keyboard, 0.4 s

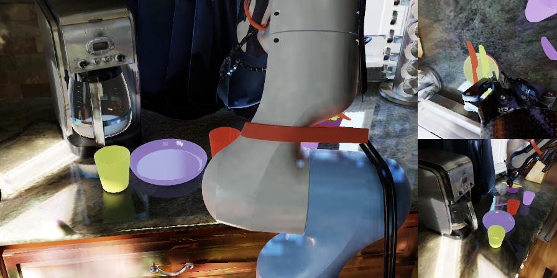R 248 564 1153, 27 96 8, -93 28 -25, 20. Camera 639, 0 50 87, 100 0 0

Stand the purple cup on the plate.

> a8 r33 s24 k1 j1
